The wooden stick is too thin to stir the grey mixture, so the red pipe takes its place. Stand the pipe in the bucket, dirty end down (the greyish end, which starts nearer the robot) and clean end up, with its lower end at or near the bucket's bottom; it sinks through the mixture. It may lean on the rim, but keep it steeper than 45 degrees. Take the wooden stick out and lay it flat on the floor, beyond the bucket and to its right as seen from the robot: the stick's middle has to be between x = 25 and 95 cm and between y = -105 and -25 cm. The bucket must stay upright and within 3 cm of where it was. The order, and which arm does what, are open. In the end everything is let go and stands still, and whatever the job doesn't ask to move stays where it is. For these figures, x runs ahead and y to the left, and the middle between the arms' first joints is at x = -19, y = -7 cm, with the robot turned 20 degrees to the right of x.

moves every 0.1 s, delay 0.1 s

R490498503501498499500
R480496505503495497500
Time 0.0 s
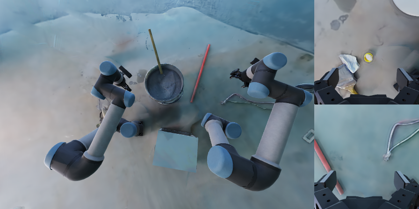C580 R616701314501600502573501432085 L420705311496600496574500433085

R461492510506490495500
R445489514509486493500
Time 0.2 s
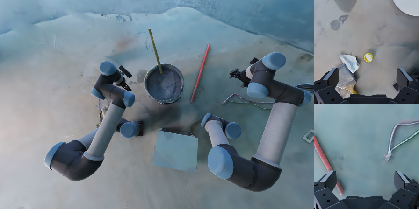C580 R613701315502600503575501434085 L420705311496600496574500433085

R427486519512482491500
R414483522514479490500
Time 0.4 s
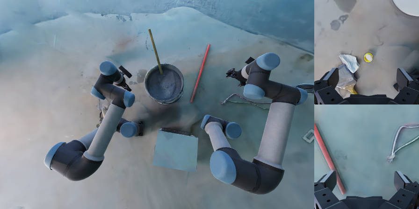C580 R606699317505600507579501439085 L420705311496600496574500433085

R404481524516477489500
R399480525517476489500
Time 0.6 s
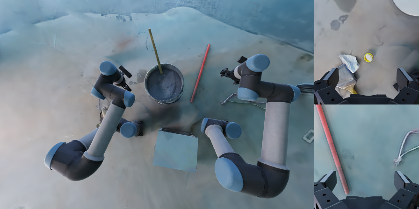C580 R595697319508599514584501446085 L420705311496600496574500433085

R396479525518475490475
R394479525519475491475
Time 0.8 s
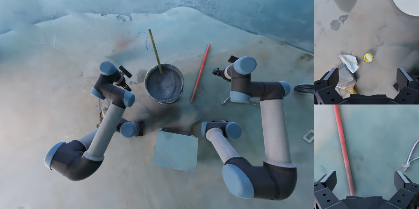C580 R583694322511597522589500455085 L420705311496600496574500433085

R394479525520475492475
R393479526520475493490
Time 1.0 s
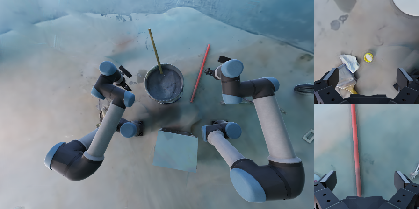C580 R571692325512594531594500465071 L420705311496600496574500433085

R393480526520474495489
R393480526521474496500
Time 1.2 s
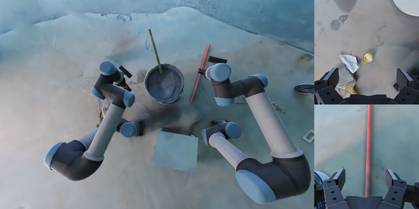C580 R558689329510591540597500475060 L420705311496600496574500433085

R393480525521474497500
R393480525521475498500
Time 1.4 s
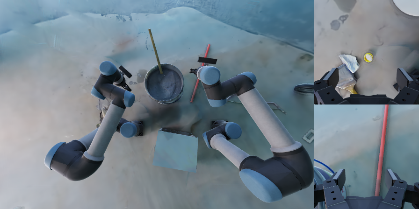C580 R545687332506587549599501486060 L420705311496600496574500433085

R392479525521475499500
R392479525521475499500
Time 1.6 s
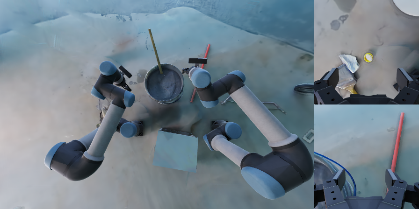C580 R532684335501582557600501497060 L420705311496600496574500433085

R393480525521475500500
R394480524521475501500
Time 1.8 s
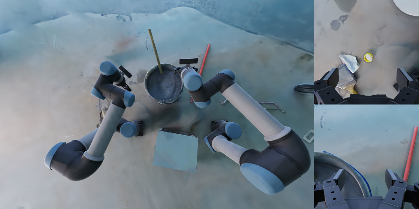C580 R519681338495577564600501507060 L420705311496600496574500433085

R403482522519477502500
R411484520517479503500
